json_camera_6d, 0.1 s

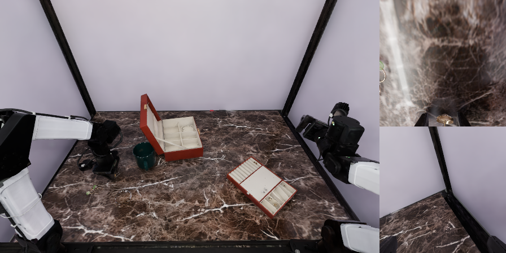R 466 -11 675, 31 -47 83, 90 41 -10, 96. L -317 196 754, 1 76 65, -1 -65 76, 30. Camera 652, 0 -76 -65
{"right": {"position": [0.466, -0.011, 0.675], "rotation": [0.294, -0.780, -0.552, 0.905, 0.414, -0.103], "gripper": 0.096}, "left": {"position": [-0.317, 0.196, 0.754], "rotation": [-1.000, 0.014, 0.003, -0.006, -0.648, 0.762], "gripper": 0.030}}

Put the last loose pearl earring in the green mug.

{"right": {"position": [0.466, -0.011, 0.675], "rotation": [0.293, -0.780, -0.553, 0.905, 0.413, -0.104], "gripper": 0.096}, "left": {"position": [-0.318, 0.199, 0.756], "rotation": [-1.000, 0.015, 0.004, -0.007, -0.637, 0.771], "gripper": 0.025}}
